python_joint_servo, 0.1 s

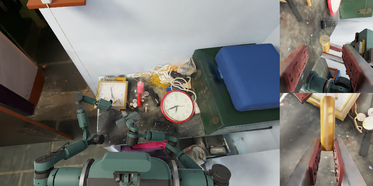R joints 147 -118 20 83 14 -99 -128, 378 75 134, 50 29 -82, 50 -86 0, 12. L joints -125 -114 80 -96 -49 122 -18, 417 129 158, -18 -89 -41, -16 -39 91, 37. Camera 47 -48 1179, 45 2 -89, 2 -100 -1
right.servo_j([2.558, -2.059, 0.346, 1.450, 0.248, -1.723, -2.227])
right.gripper.move(0.012)
left.servo_j([-2.189, -1.982, 1.403, -1.675, -0.858, 2.134, -0.309])
left.gripper.move(0.037)

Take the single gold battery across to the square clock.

right.gripper.move(0.000)
left.servo_j([-2.117, -2.045, 1.471, -1.689, -0.787, 2.070, -0.281])
